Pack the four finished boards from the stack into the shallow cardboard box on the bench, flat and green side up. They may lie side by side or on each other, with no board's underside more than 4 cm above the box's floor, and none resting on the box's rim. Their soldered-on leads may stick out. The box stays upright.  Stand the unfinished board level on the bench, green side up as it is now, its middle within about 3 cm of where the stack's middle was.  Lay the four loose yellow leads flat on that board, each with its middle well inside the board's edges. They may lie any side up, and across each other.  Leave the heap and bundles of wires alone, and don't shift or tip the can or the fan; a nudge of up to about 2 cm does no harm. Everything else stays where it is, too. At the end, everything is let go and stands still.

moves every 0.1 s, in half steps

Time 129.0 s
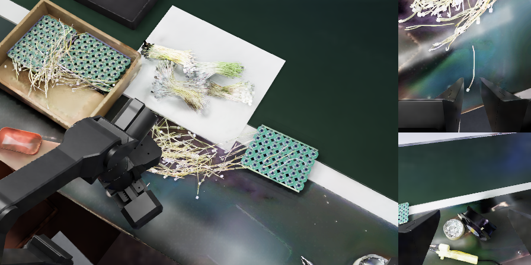C566 R582678266554564555573498432086 L468739320507600505560499420019

hold
hold
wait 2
L506512501498496500500
L512522499498492500500
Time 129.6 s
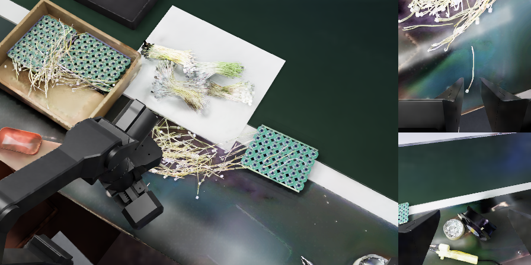C566 R582678266554564555573498432086 L468739320507600505560499420019

L514524501500492500500
L508524501500496500495
L504524500500498500495
L500518500
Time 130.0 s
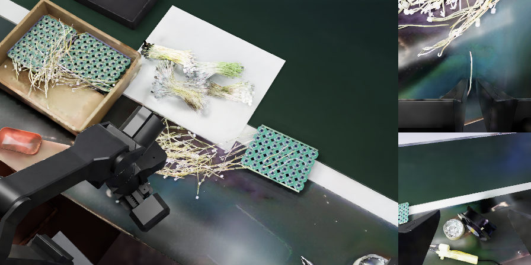C566 R582678266554564555573498432086 L471744320508600504563499422013

L500510502
L500508500
L500508500
L500504500500500500495
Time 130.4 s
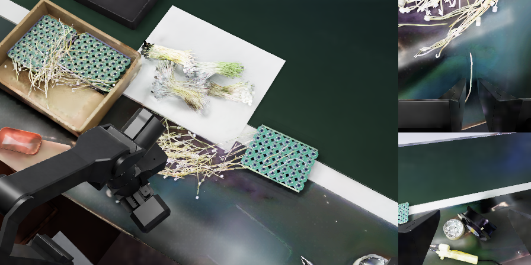C566 R582678266554564555573498432086 L470746320508600505563499422012

L498504500500500500495
L498504500500500502495
L500504496498500500495
hold
